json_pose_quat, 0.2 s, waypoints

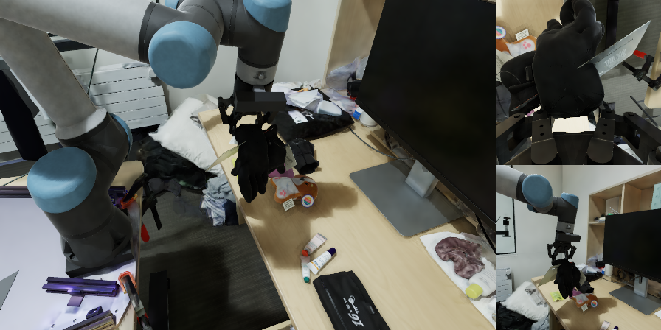R 381 32 245, -6 23 -97, -98 19 10, 45. Camera 188 -497 648, 26 69 -68, 94 -35 0
{"arm": {"position": [0.381, 0.032, 0.245], "rotation": [0.052, -0.629, 0.768, 0.108], "gripper": 0.045}}

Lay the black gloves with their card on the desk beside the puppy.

{"arm": {"position": [0.448, 0.124, 0.239], "rotation": [0.086, -0.660, 0.722, 0.190], "gripper": 0.005}}
